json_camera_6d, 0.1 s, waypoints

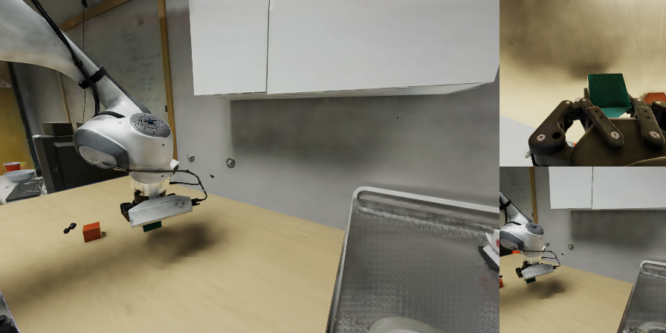R -304 162 585, -33 71 62, -81 12 -57, 50. Camera 365, 2 -97 -24
{"arm": {"position": [-0.304, 0.162, 0.585], "rotation": [0.484, 0.691, -0.537, -0.811, 0.124, -0.572], "gripper": 0.050}}

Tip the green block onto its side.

{"arm": {"position": [-0.305, 0.160, 0.583], "rotation": [0.482, 0.699, -0.528, -0.811, 0.129, -0.570], "gripper": 0.009}}
